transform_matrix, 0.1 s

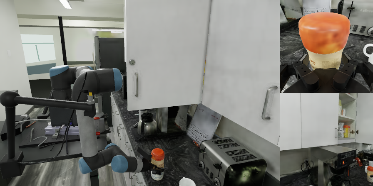R 589 -326 81, 77 44 -46, 50 -87 0, 85. Camera 396 -1138 756, 11 96 -28, 99 -11 0
matrix: 0.393 0.500 0.772 0.589 0.230 -0.866 0.444 -0.326 0.890 0.003 -0.455 0.081; gripper: 0.085

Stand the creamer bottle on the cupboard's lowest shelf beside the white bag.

matrix: 0.391 0.503 0.771 0.592 0.231 -0.864 0.447 -0.324 0.891 0.003 -0.454 0.081
